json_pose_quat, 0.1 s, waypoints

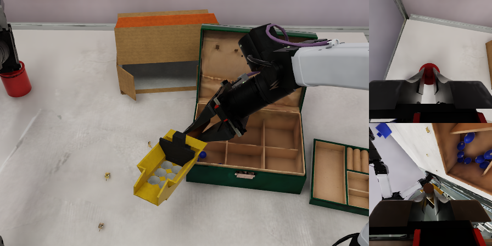R 242 -20 133, -5 78 -62, -45 -57 -68, 18. L 507 407 87, 87 18 -47, 20 -98 0, 19. Camera -246 -5 699, 67 0 -74, 1 -100 1
{"right": {"position": [0.242, -0.020, 0.133], "rotation": [0.416, -0.878, 0.201, 0.123], "gripper": 0.018}, "left": {"position": [0.507, 0.407, 0.087], "rotation": [0.051, -0.853, -0.088, -0.513], "gripper": 0.019}}

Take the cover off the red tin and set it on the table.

{"right": {"rotation": [0.418, -0.878, 0.197, 0.123], "gripper": 0.006}, "left": {"position": [0.510, 0.409, 0.126], "rotation": [0.054, -0.838, -0.086, -0.535], "gripper": 0.007}}
